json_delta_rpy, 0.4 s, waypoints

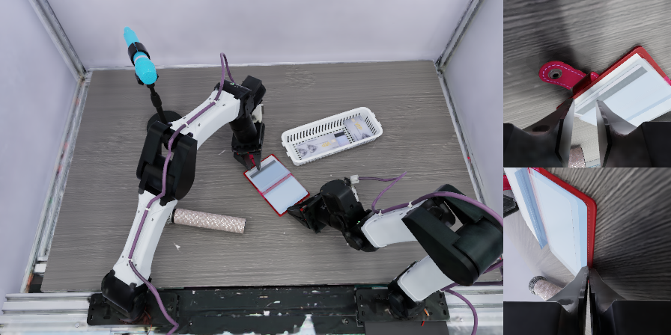R 240 -76 13, 59 45 -67, -53 -41 -74, 0. L 373 26 20, -5 -23 -97, -10 -97 23, 24. Camera -166 14 960, 49 2 -87, -1 -100 -2

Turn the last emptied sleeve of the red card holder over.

{"right": {"position": {"x": -0.2, "y": -0.1, "z": -0.1}, "rotation": {"roll": -0.1, "pitch": 0.2, "yaw": -0.1}}, "left": {"position": {"x": 0.8, "y": -3.0, "z": 8.0}, "rotation": {"roll": -0.1, "pitch": 0.0, "yaw": -0.7}}}
